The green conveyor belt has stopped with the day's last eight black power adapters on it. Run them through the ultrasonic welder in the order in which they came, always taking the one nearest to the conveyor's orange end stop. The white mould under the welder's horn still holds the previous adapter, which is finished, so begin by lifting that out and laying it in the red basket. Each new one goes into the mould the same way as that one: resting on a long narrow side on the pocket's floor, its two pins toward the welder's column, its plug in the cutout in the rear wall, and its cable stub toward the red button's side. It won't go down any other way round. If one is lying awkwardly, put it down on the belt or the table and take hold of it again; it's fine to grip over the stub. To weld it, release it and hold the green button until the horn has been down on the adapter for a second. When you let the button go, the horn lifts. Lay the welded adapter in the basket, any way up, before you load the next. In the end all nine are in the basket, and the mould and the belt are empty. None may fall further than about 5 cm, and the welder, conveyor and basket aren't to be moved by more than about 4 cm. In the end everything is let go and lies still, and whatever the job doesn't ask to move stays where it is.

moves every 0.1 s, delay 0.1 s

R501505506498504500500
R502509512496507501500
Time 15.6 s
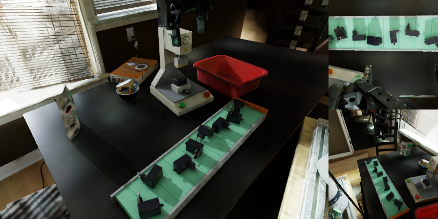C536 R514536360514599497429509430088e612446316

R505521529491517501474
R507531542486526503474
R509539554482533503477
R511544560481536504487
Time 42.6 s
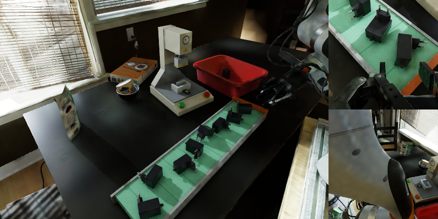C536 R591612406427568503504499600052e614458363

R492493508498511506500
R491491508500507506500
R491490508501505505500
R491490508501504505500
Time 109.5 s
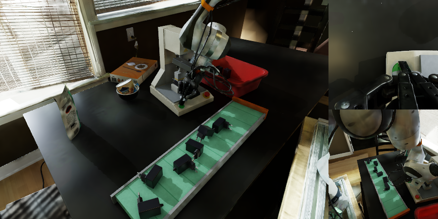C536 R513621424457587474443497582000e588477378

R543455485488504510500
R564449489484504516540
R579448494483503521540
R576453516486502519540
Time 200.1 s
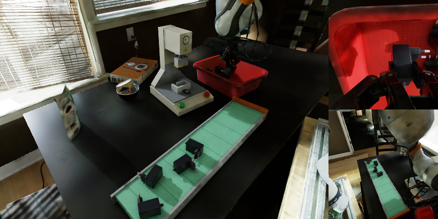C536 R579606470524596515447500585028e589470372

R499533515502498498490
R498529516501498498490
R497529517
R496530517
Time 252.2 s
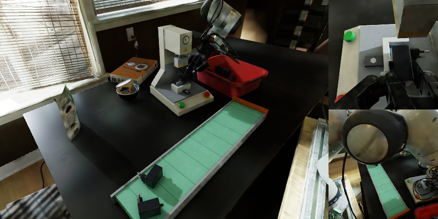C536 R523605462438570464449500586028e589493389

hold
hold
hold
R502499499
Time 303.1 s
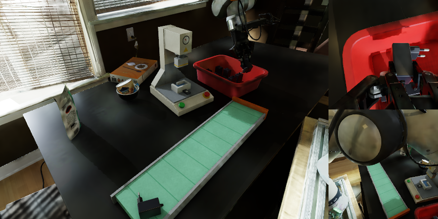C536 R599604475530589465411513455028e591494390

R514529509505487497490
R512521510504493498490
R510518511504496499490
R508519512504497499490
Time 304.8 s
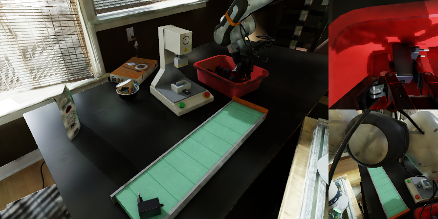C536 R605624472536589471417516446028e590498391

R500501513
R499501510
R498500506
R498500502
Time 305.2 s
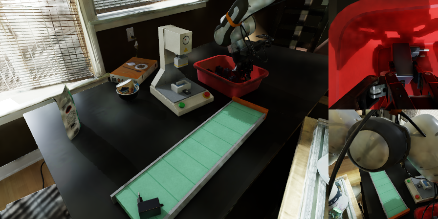C536 R605624475536589473418517446028e590499392

hold
R500499497
R500499497
R500499497
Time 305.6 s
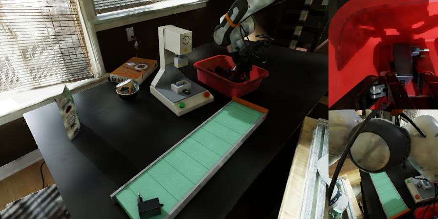C536 R605624476536589474417518447028e590499392

R500499497
R500499497
R500499497
hold
hold
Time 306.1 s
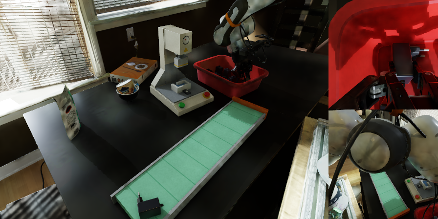C536 R605624475536589473417518447028e590499392

hold
R500499500500500500514
R501499500500500500513
R501499500500500500513
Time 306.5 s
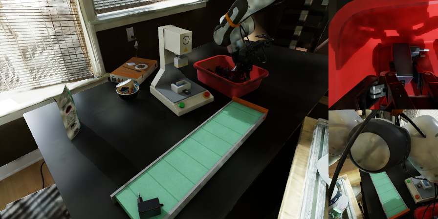C536 R605624475536589473417518447035e590499392

R501499500500500500506
R499493502
R496488503
R489472506
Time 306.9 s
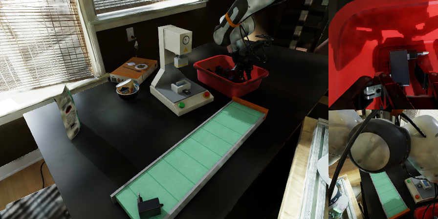C536 R605624475537589473417518447041e590499392

R483458508
R474443495501501501540
R467435480501503503540
R460438457502504504540
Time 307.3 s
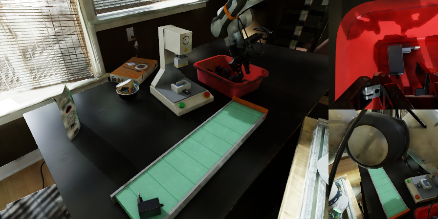C536 R598609476536589473417518448057e589491388

R456445436501505505535
R451459419501505505527
R449469409501505506518
R447479406501505507509
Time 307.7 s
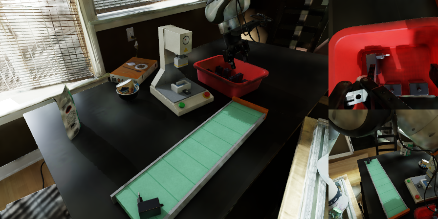C536 R585597461534590473415517451087e587478378

R447486406502505507500
R448492407503506508500
R448495408503506508500
R448498409503506508500
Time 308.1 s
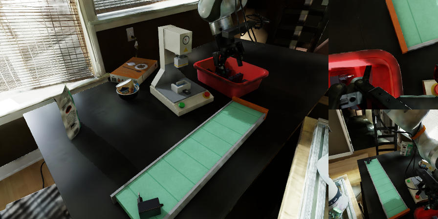C536 R566594433530591472412515455088e586464363

R448500411503505507500
R448502412503505507500
R448503414503505507500
R448504415503506507500
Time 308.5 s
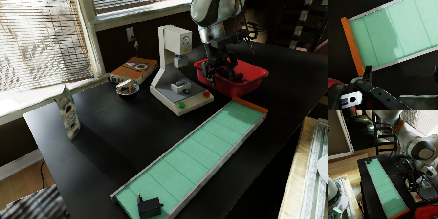C536 R549596408526593472410513457088e586458352

R449505417503506507500
R449505418503506507500
R449506420502506507500
R449507421502506507500
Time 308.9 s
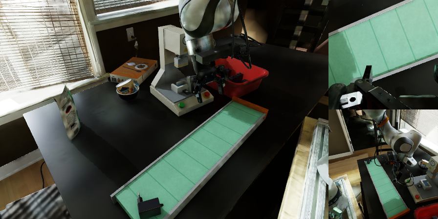C536 R533599383522594473409510461088e585455344

R449507422502507506500
R450508422502507506500
R449508423502507506500
R449509423502506506500
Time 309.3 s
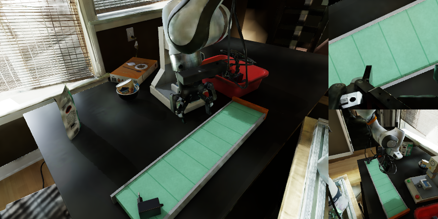C536 R517602358517595474407507465088e581455338

R449511424502506506500
R449514424501506505500
R448516424500507505500
R447516426500507504500
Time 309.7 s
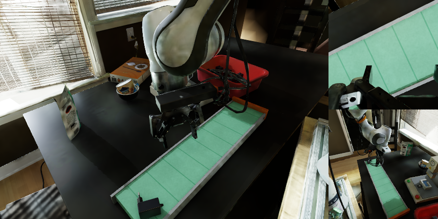C536 R502604334512596476405504468088e575457333

R446516428500506504500
R451514438499506504500
R456513447499505503500
R467510464499505503500
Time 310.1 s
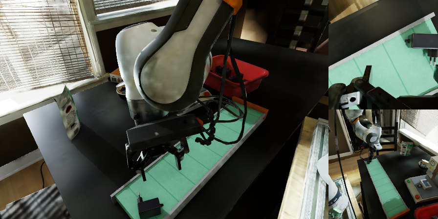C536 R491607316510597476405502470088e569460329

R475508477499504502500
R483506489499504502500
R488504496499503502500
R491503499499503502500
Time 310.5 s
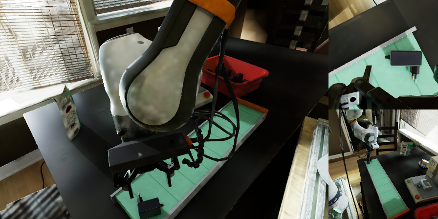C536 R487609310509597476404502471088e565462328

R493502500499503502500
R493502500500502502500
R493502500
R495502499
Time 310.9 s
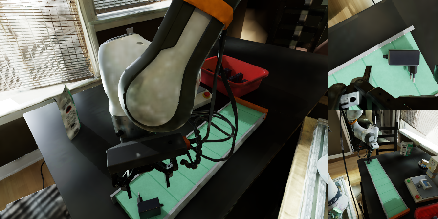C536 R486609310508597476404501472088e565463328

R497502499
R498501499
hold
hold
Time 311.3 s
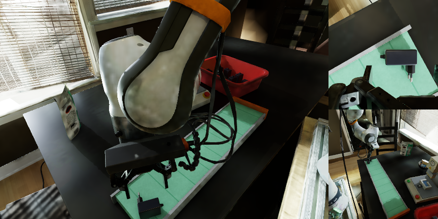C536 R485609310507597475404500473088e564463328

hold
hold
hold
hold
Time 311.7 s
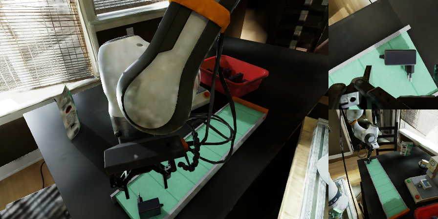C536 R485610310507597476404500473088e563464328

R501502499
R501505499
R501513496
R501521495
R501527493
R501530493
R500524494
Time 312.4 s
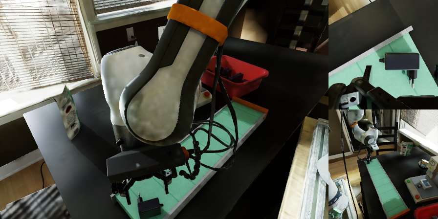C536 R486617308507597476404500473088e560467328

R498518496
R497510498
R497504499
R498501500
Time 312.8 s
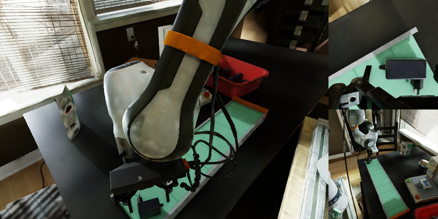C536 R485620307507597475404500473088e558469328

hold
hold
hold
R500500500499500500460
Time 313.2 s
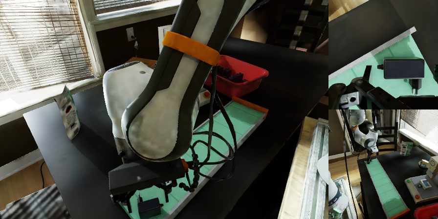C536 R485620307507597475404500474088e557469328

R500500500499500500460
R500500500499500500460
R501500500499500500460
R500500500499500500460
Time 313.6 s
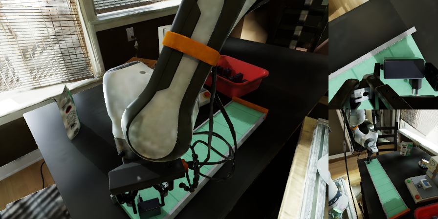C536 R485620307507597475404500474056e557469328

R500500500500500500460
R501498500500499500460
R501496500500499500460
R502491501500499500460
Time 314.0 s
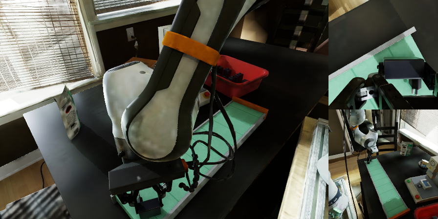C536 R485620307507597475404500474055e558469328

R503485503
R512480515500494500490
R523474527500489499490
R540473546500480499490
R554473561500474499490
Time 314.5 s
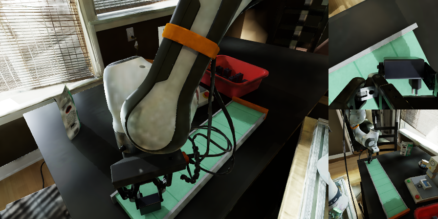C536 R487617312508596475406499466055e561467330

R564475570501469499490
R569477572502466499490
R568484567502466499490
R565490560503466499490
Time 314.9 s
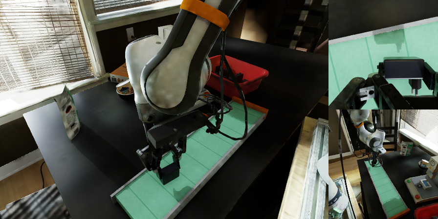C536 R502614333515596477421498439055e568462336

R554498546503472499490
R543504534502478499490
R529506520502485499490
R518508511502490500490
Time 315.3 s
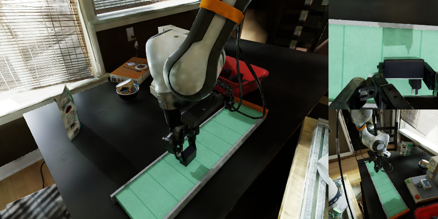C536 R515616345520596481436498423055e572460339

R510509506503494500490
R507512504502496500490
R506512505502496500490
R505511505502497500490
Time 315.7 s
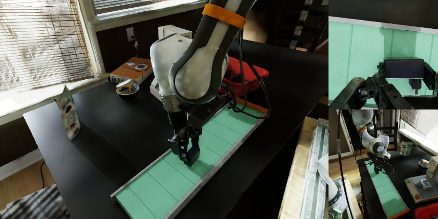C536 R516618345520596482438498422055e571461340

R504508506502497500490
R503505506503497500490
R503502506503497500490
R503502506503497500490
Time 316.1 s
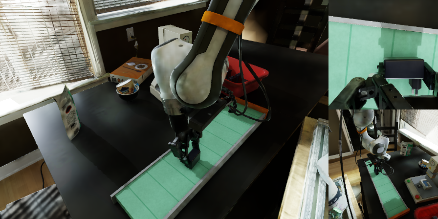C536 R516620345520596482438498421055e570462340

R503502506502497500490
R503502506502497500490
R503502505
R503502505
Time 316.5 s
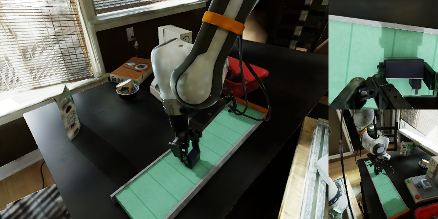C536 R516620346521596483440499420055e570462340

R503502504
R503502503
R502502502
R502502501
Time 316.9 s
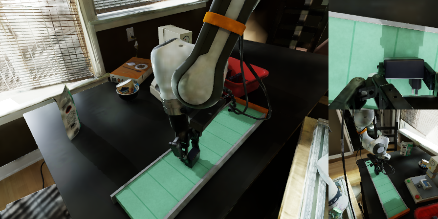C536 R516620347521596484441499419055e570462340

R502502501
R502501500500501500520
R501500499500500500520
R501500499500500500520
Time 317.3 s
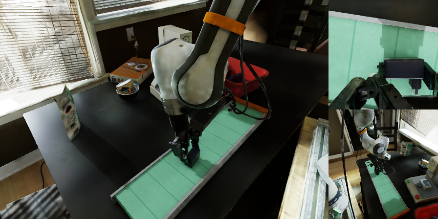C536 R516620347521597484441499419062e570462340

R501499498499500500513
R499493498
R498487499
R496475502499502500500
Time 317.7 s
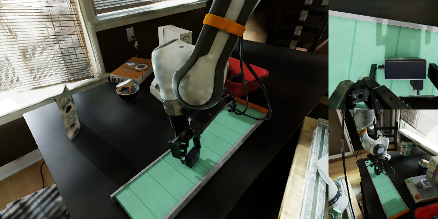C536 R516621347520597484441499420075e571462341

R494463504498503499500
R498459505493514498500
R502458504488524498500
R506466502484534498487
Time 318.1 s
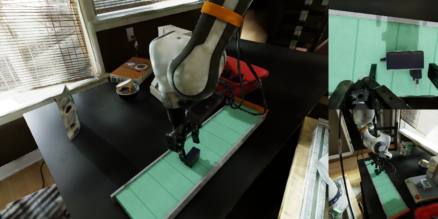C536 R515614350519596479432498426075e573460341

R508475500481538498487
R508482497479541498490
R506486495478542498500
R505487494478542498500
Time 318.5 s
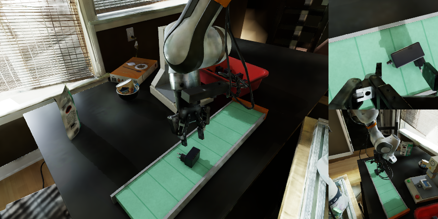C536 R518611354508590457408490461062e578459345

R504489493478543498500
R504491493477543498500
R504492494477544497500
R504494495478544497500
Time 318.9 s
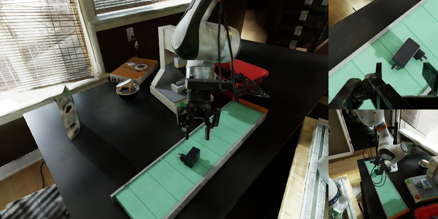C536 R522610355484579440401489511062e582459351

R502495496478544497500
R500496496480539498500
R498496496482535499500
R495495496486526499500
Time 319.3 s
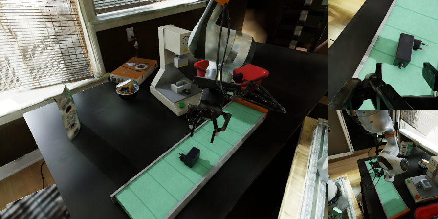C536 R525612356465570438411495546062e584461355

R493493495489519500500
R490490494492512501500
R489489494494508502500
R488488494495506502500
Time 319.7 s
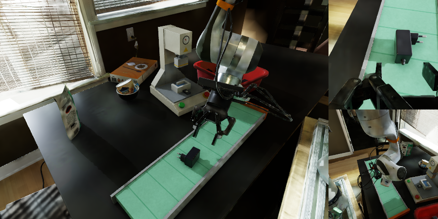C536 R526614356458567439418499557062e584461357

R489488495495505502500
R489488494496504502500
R489488495496504502500
R491489496497503501500
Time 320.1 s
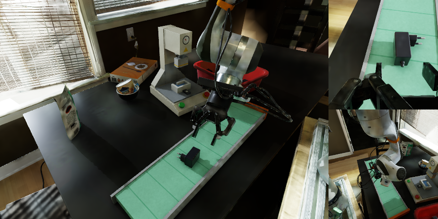C536 R525613355456566439419500558062e584461357

R493491498498502501500
R495493500
R497494501
R499496501
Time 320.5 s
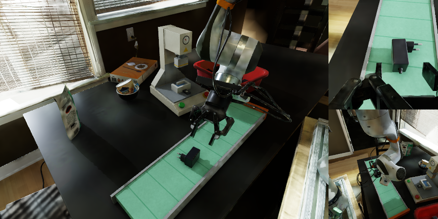C536 R523611355455564438420501560062e585461357

hold
hold
R502501499
R502501499
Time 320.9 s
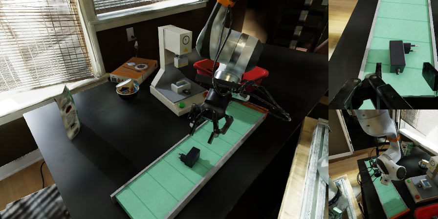C536 R523610355454564438420500560062e585461356

R502501499
R502501499
R502501499
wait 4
R499503499
R498504497
R494510492
R491515488
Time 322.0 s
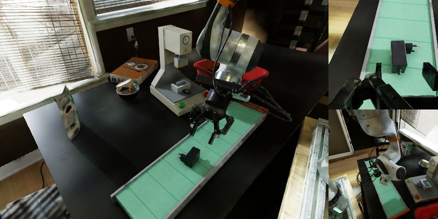C536 R523610354454564438420501560062e585461356

R488521485
R487526484
R489526487
R490524491
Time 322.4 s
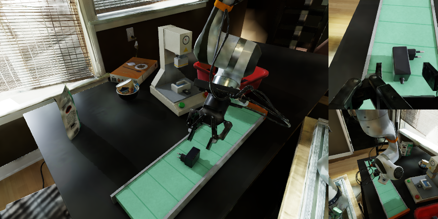C536 R520613349454563438420502561062e583462357

R492519496
R492515501
R493513502
R494512503
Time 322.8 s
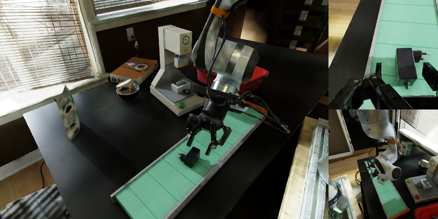C536 R520615348454563437420502560062e581464358

R494511502
R494511502
R495510501502499500460
R497508500501500500460
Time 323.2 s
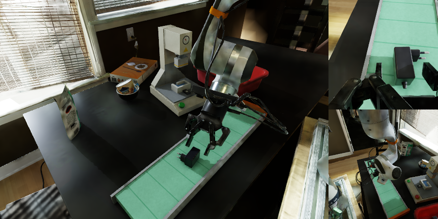C536 R518617348454564438420501560054e580465359

R499505501501500500460
R500502501500500500460
R501500502500500500460
R501498502500500500469
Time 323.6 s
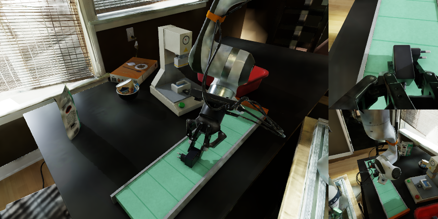C536 R518618348454564439420500560028e579466360

R501495501500500500472
R501492500500500500472
R501483502500500500472
R502475504
R505469521499502501490
R509465536498503502490
